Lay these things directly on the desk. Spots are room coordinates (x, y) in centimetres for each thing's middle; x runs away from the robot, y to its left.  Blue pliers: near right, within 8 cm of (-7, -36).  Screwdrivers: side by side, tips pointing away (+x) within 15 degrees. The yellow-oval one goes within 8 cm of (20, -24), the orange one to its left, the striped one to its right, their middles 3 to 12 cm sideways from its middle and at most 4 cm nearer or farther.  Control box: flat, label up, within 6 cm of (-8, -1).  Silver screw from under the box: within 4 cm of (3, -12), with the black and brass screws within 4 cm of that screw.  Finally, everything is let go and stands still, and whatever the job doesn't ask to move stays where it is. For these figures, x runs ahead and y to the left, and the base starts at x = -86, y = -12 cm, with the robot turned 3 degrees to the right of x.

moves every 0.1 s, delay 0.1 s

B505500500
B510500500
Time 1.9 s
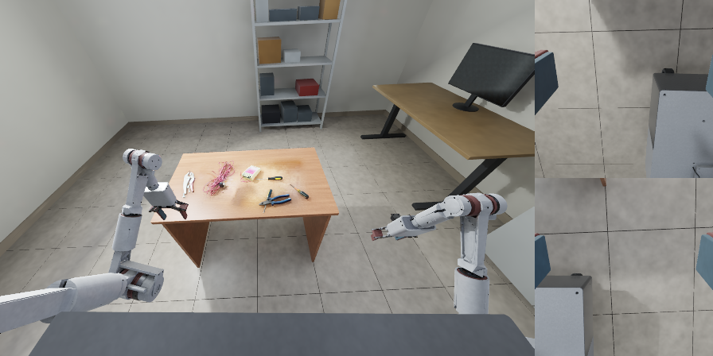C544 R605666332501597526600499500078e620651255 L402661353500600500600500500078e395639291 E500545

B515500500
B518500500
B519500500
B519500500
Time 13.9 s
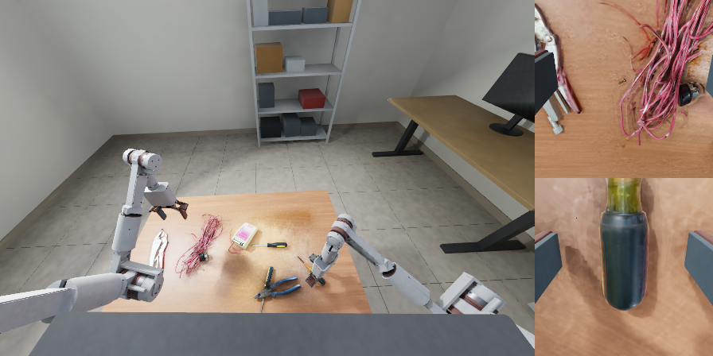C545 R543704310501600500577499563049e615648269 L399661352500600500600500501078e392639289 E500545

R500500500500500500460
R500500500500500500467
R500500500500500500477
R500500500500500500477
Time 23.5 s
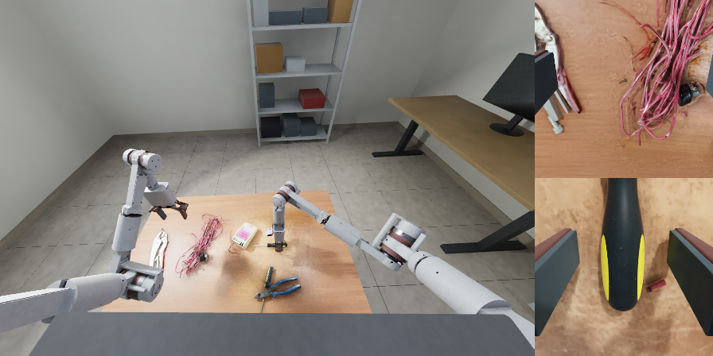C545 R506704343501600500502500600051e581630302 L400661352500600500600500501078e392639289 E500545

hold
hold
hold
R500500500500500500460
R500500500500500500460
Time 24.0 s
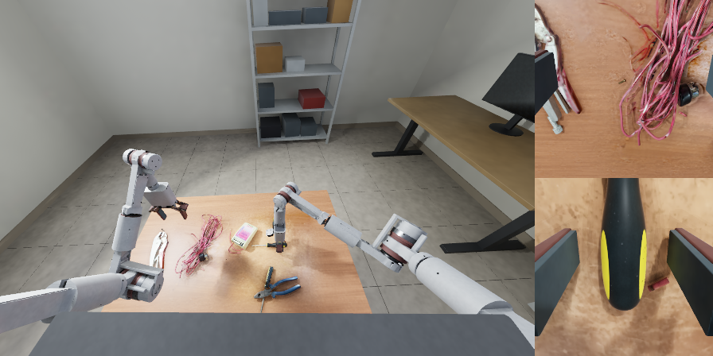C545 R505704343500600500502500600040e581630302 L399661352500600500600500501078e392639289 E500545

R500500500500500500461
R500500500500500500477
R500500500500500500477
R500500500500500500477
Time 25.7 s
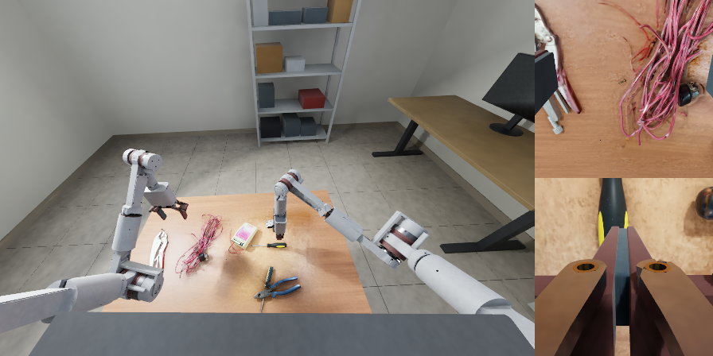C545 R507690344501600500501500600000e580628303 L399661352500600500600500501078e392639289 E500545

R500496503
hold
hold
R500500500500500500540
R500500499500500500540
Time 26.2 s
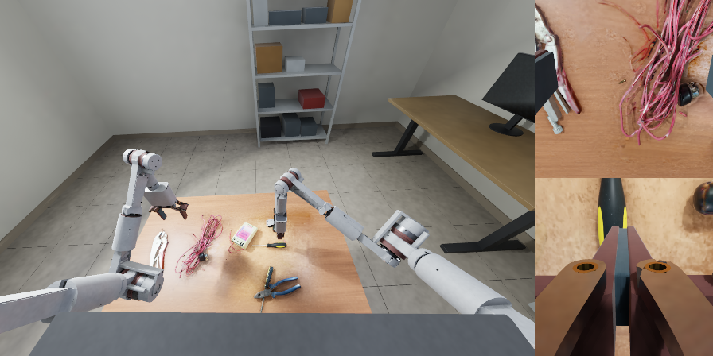C545 R506688345500600501501499600008e580628304 L399661352500600500600500501078e392639289 E500545

R500500500500500500540
R500500500500500500525
R500500500500500500511
hold
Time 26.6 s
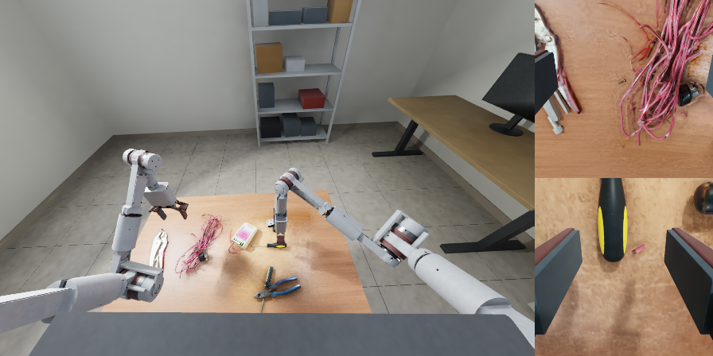C545 R506688345500600501501499600051e580628304 L399661352500600500600500501078e392639289 E500545

hold
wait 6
R499516498e498507493
R497545494e495519479
R498551490e494520476
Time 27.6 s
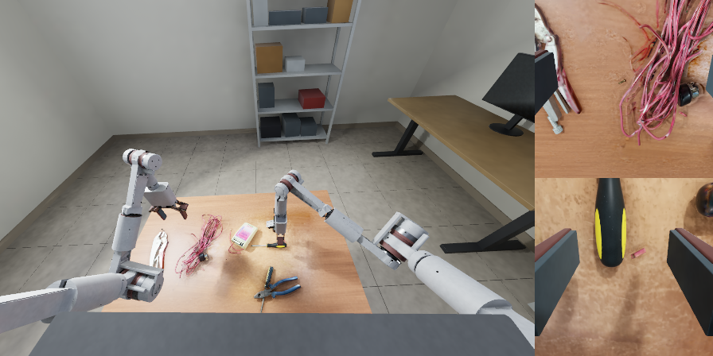C545 R506697345500600501501499600051e579630301 L399661352500600500600500501078e392639289 E500545

R499525491e497510488
R500505497
hold
hold
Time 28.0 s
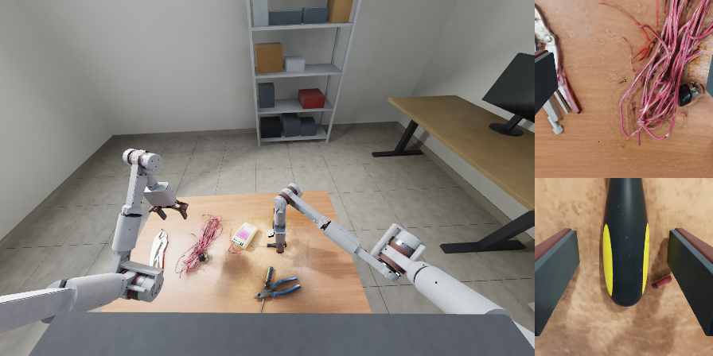C545 R506704343501600500501500600051e579634297 L399661352500600500600500501078e392639289 E500545

hold
R500500500500500500460
R500500500500500500460
R500500500500500500461
R500500500500500500477
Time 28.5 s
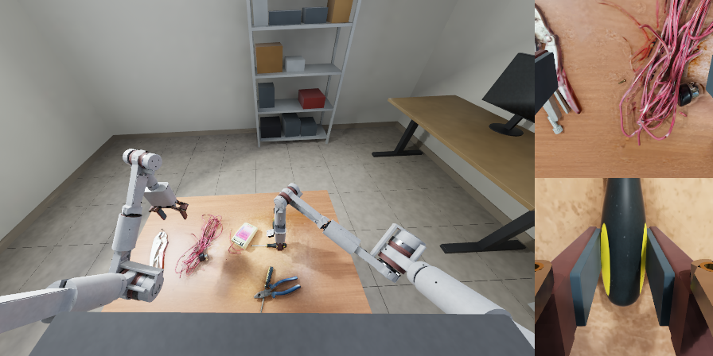C545 R506704343501600500501500600024e579634297 L399661352500600500600500501078e392639289 E500545

R500500500500500500477
R500500500500500500477
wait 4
R500491500
R500482500
R500477503
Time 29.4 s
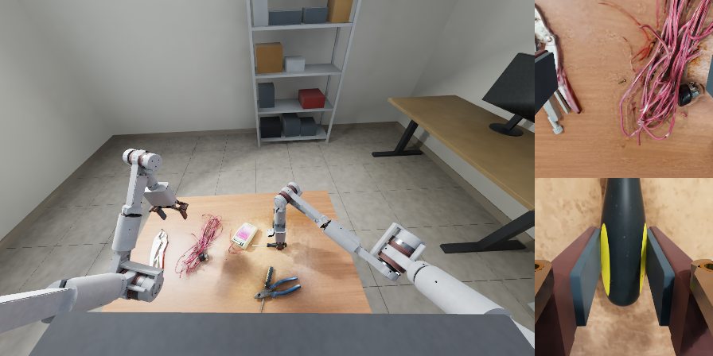C545 R506700343501600500501500600024e578633298 L399661352500600500600500501078e392639289 E500545

R501475504
R506473512500509500490
R511472521500517500490
R506484514500510500490
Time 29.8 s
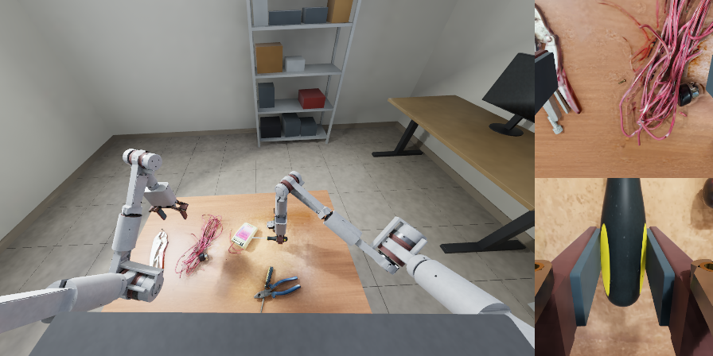C545 R508688347500600500514500599024e578630301 L399661352500600500600500501078e392639289 E500545

R501496504
hold
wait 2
R500501501500502500490e501501499
R501501504501507501490e499501498
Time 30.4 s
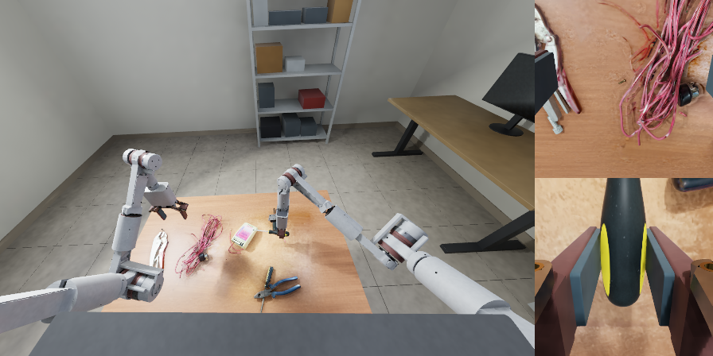C545 R509687349501600500517500599024e578629302 L399661352500600500600500501078e392639289 E500545

R501500508501513501490e498502498
R501500512500519501490e494501498
R503501515500524501490e494501497
R504502516501528501490e493502496
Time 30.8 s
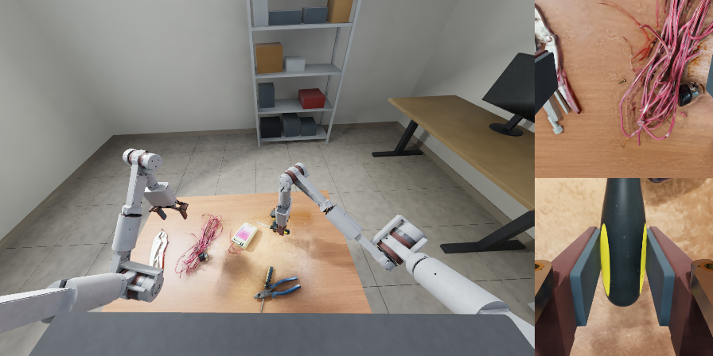C545 R510687354499600501544499590024e576629301 L399661352500600500600500501078e392639289 E500545

R506504517501531501490e493502496
R507505515499532501490e492502496
R508506514499532501490e492501496
R508507512499532501490e493502495
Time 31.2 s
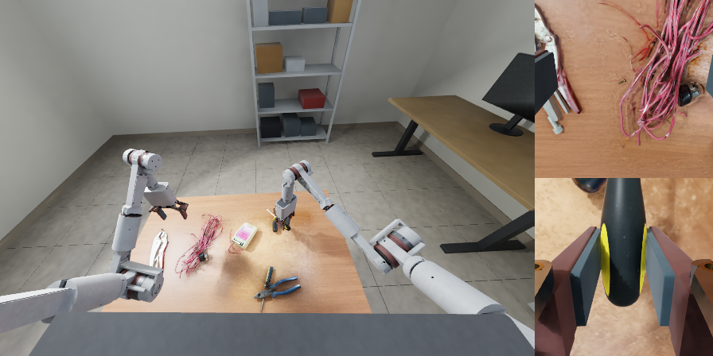C545 R513689361499600503581499558024e573630300 L399661352500600500600500501078e392639289 E500545

R509508510499530500490e492501496
R508508508499527500490e493501496
R508507506499524500490e494501497
R507507504499520500490e495501497
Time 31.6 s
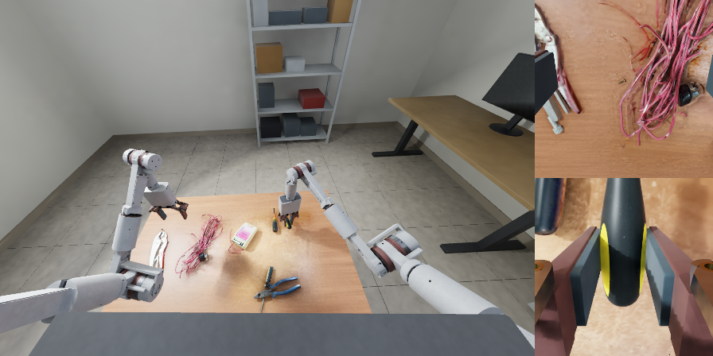C545 R517692365500600502598500519024e571631298 L399661352500600500600500501078e392639289 E500545

R504506503499515500490e495500498
R502503501499508500490e497500499
Re499500500
hold
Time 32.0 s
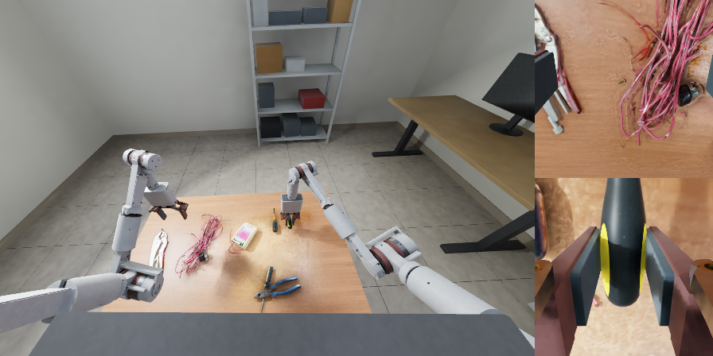C545 R519694366500600501600500505024e570631297 L399661352500600500600500501078e392639289 E500545

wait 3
R500510500e502501500
R500529500e505503499
R501531499e505503498
R502515499e502501499
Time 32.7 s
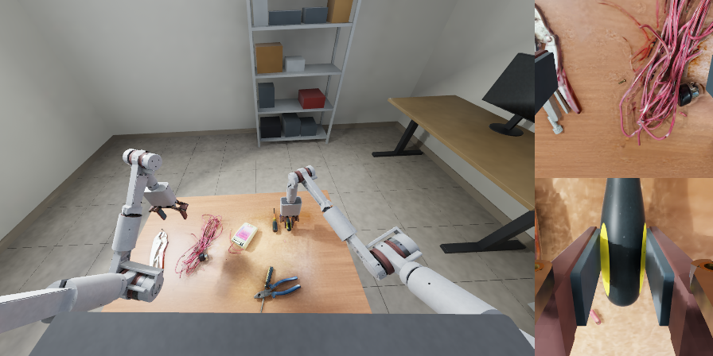C545 R518703365500600500600500505024e570631297 L399661352500600500600500501078e392639289 E500545

R501503500
hold
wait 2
R500500500500500500540
R500500500500500500540
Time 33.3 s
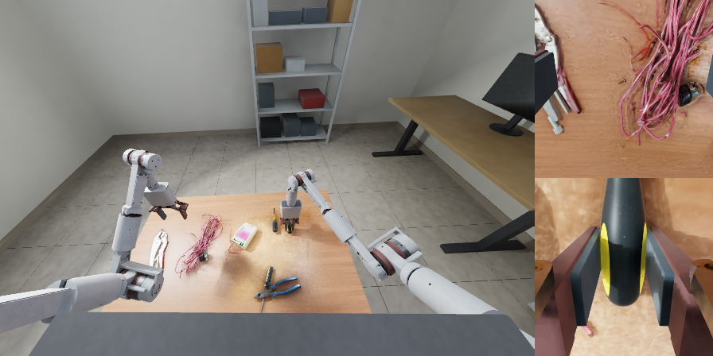C545 R519704365500600500600500505029e571632297 L399661352500600500600500501078e392639289 E500545

R500500500500500500540
R500500500500500500531
R500500500500500500516
R500500500500500500508
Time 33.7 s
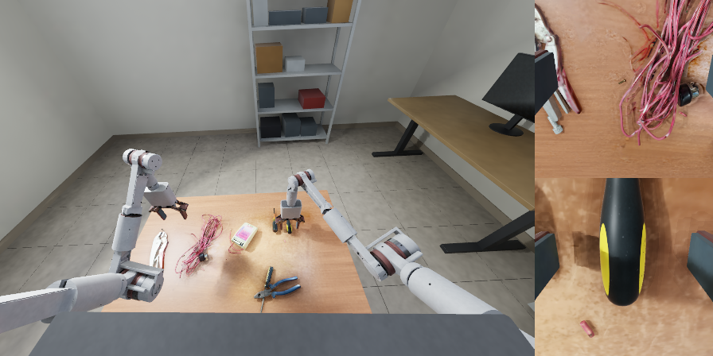C545 R519704365500600500600500505076e571632297 L399661352500600500600500501078e392639289 E500545

hold
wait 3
R500488500
R500476500
R496469489500492500500
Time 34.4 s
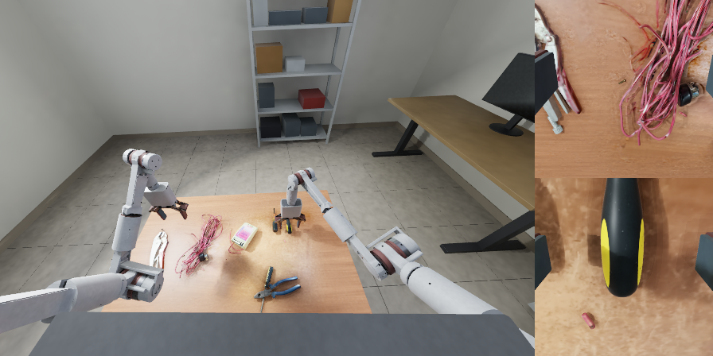C545 R519699365501600500600499505077e571632297 L399661352500600500600500501078e392639289 E500545

R492466477500484500500
R494481486501490500500
R499497498
hold
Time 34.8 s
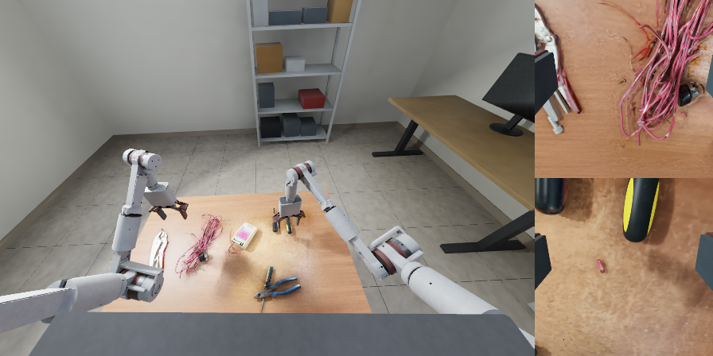C545 R516690360500600501598500519077e572632297 L399661352500600500600500501078e392639289 E500545

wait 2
R498500498500498500500e501501499
R494499493501491500500e501502498
R489499485501483500500e502505496
R484500477501476500500e503506494
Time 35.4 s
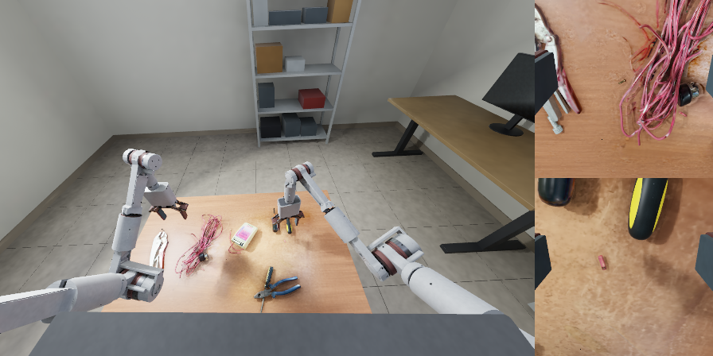C545 R514689357500600501595499532077e572633296 L399661352500600500600500501078e392639289 E500545

R480500469502469500500e504508492
R478501460502465499500e504509490
R478503453501461499500e504509490
R479504447501458499500e505509490
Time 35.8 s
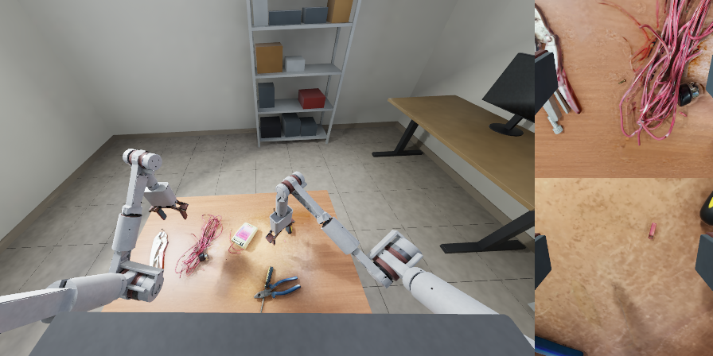C545 R504690340499600504564498577077e574636292 L399661352500600500600500501078e392639289 E500545

R482506442500459499500e505509490
R485507440499459498500e504508490
R489507441499461498500e504508491
R493506445499465499500e505507491
